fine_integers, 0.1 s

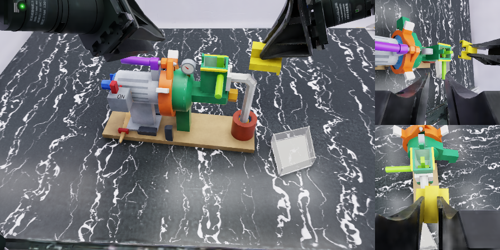R 311 -110 225, 18 88 -44, 98 -16 7, 20. L 268 76 264, 74 -50 -45, -6 -72 69, 25. Camera -104 -8 483, 67 5 -74, 6 -100 -2
31105,-10977,22514,-16688,-14779,-11133,1956,26763,7608,26362,21778,3245,10015,2474

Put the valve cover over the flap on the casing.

30179,-9348,21668,-15921,-14819,-10148,0,26746,7594,26377,21767,3234,10012,2448
